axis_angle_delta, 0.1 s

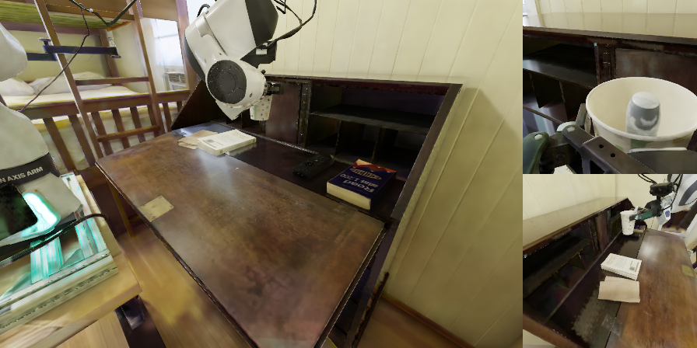R 600 -131 219, 81 57 -15, 57 -82 -3, 84. Camera 86 -645 305, 62 62 -48, 71 -71 -1

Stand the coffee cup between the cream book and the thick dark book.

position: 0.6 -1.5 -3.5; rotation: -0.04 -0.92 0.40 2.6; gripper: 8.4
